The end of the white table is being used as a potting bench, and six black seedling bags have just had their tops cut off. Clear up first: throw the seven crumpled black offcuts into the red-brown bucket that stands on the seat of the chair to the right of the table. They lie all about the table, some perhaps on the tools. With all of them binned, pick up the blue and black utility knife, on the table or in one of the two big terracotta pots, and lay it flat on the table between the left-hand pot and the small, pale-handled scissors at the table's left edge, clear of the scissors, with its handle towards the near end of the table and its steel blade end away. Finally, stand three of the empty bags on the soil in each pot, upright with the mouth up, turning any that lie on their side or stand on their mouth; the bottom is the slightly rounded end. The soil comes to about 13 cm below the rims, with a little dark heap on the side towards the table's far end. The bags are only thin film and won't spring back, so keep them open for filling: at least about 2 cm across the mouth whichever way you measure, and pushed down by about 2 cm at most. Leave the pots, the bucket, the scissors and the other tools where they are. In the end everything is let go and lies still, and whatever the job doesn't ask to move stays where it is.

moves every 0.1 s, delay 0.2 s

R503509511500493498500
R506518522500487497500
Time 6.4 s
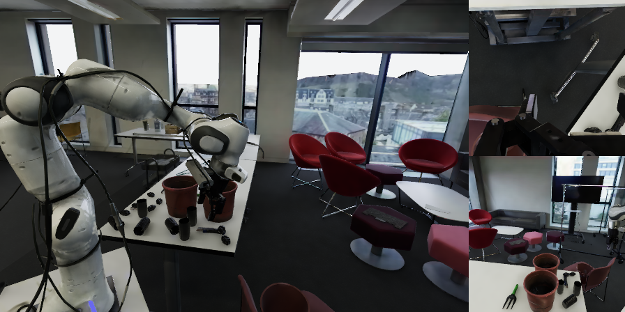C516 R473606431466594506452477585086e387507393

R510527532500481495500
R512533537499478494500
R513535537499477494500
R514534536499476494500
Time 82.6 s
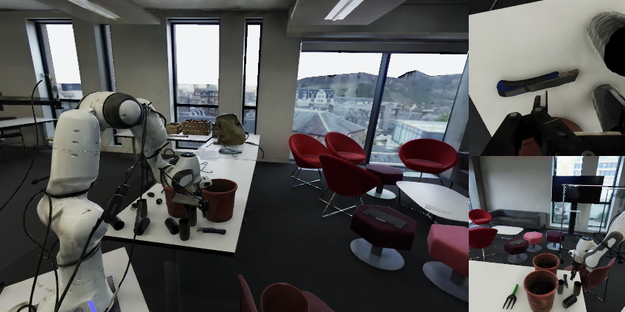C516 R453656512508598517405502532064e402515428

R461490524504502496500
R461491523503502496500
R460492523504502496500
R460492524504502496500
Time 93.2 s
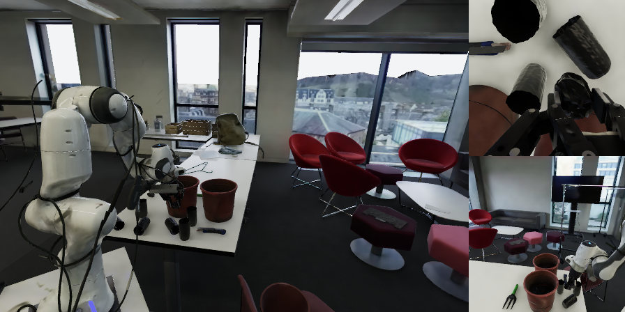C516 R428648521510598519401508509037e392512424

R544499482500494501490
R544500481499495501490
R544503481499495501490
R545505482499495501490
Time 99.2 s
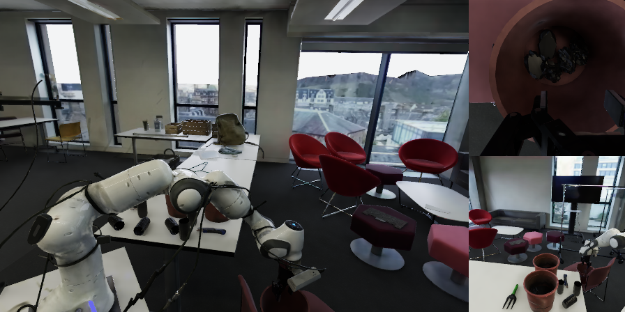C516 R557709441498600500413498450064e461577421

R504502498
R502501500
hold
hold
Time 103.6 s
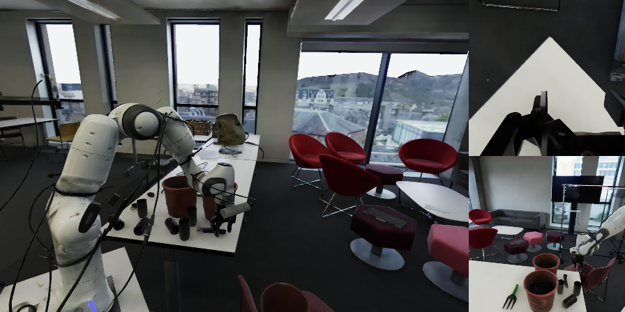C516 R486664488498600499420498440064e419523430

R453477511500497500500
R453478510499497500500
R452479510499497501500
R452479509499497501500
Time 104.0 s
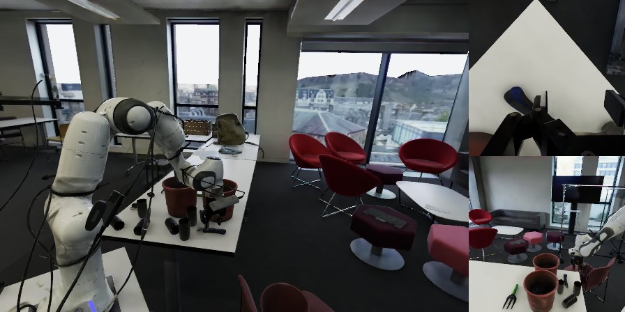C516 R472659496499600500422499437064e412518428

R452480508499497501500
R452481508499496501500
R451483507499496501500
R451485507499496500500
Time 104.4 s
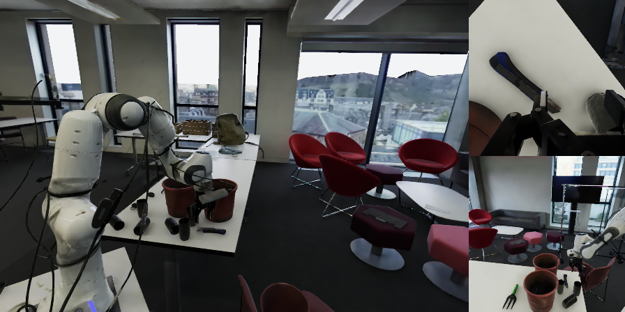C516 R461655501499600500424499434064e406516427

R451487507499496500500
R451489507499496500500
R452490507499496500500
R453492507499496499500
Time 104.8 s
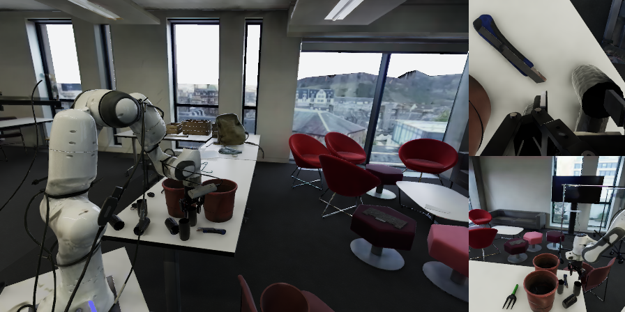C516 R447652507499600501428500431064e401514425

R453493508500496499500
R453494508500496499500
R454494509500495499500
R455495509501495499500
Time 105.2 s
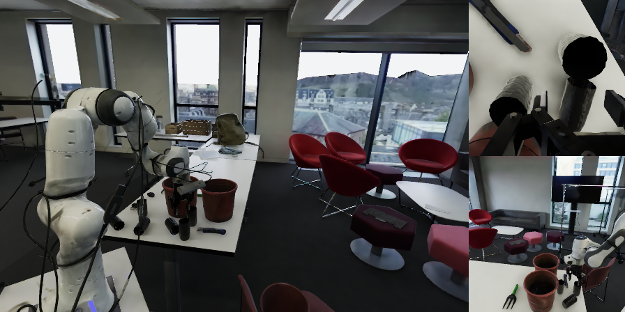C516 R431651512499600501431500427064e397513425

R456495510501495499500
R456496510501495498500
R456496511502495498500
R456497512502495498500
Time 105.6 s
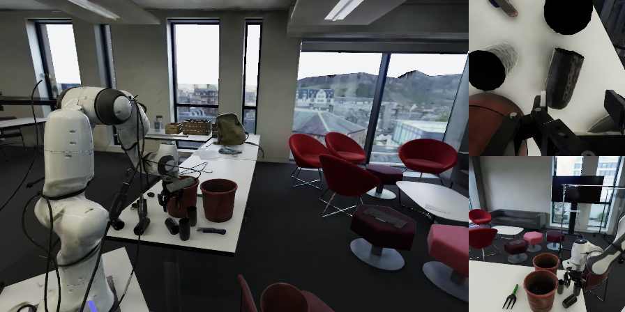C516 R418650516500600501435500424064e394513425

R457497514502495499500
R457497515502494499500
R458497518502494499500
R460498523501494499500
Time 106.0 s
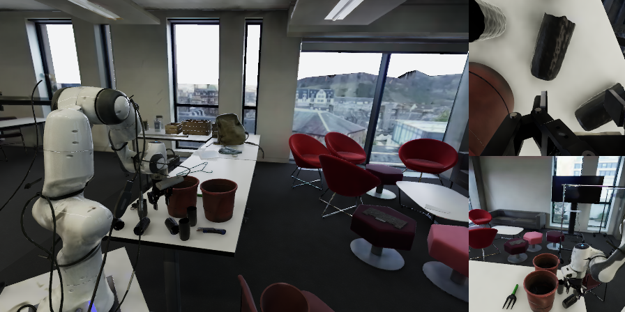C516 R404650521501600502440502420064e391513426

R461500527500494499500
R462502529500494500500
R464504532498494501500
R465504533497493501500
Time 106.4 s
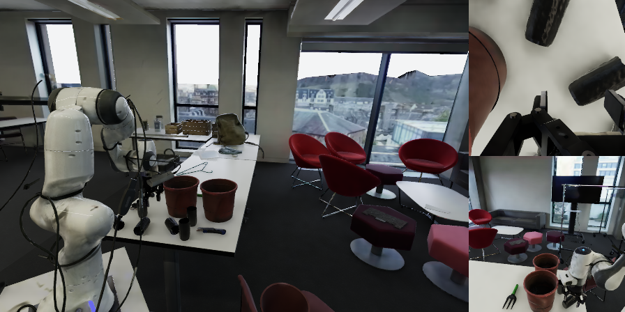C516 R392648527502600505446505416064e389514429

R467504535496493501500
R467505537496493500500
R468505538496493500500
R468506539496493501500
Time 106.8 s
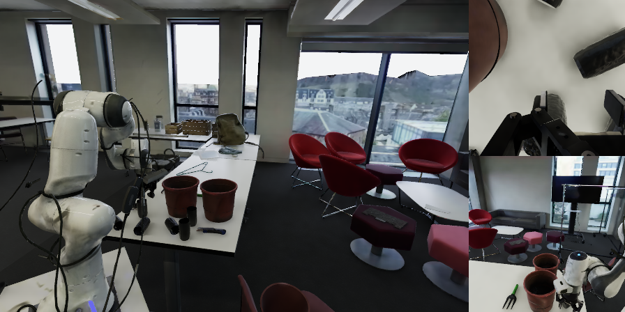C516 R381648537501600505452505412064e388517436

R468506540496493501500
R469507540495493501500
R469507541495493500500
R469510541496492500500
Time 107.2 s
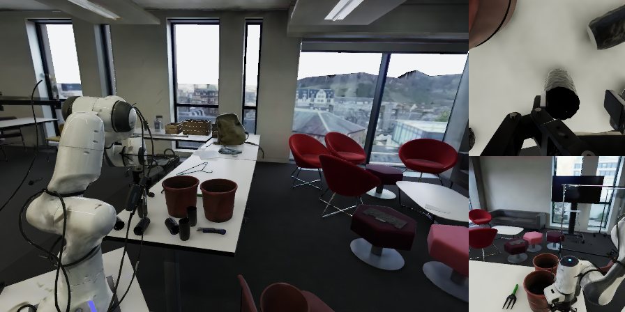C516 R371649548500600503459503409064e388523444

R469512542496492500500
R470514542496492500500
R471518542496491500500
R473521541497491500500
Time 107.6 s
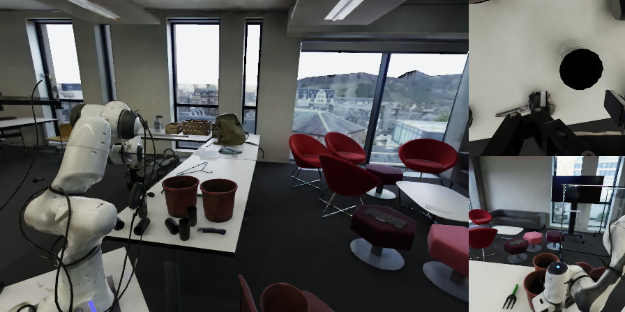C516 R362651558500600502465502406064e386531454

R476522538497491501500
R482519530497492501500
R488520524497493500500
R492520518498494500500
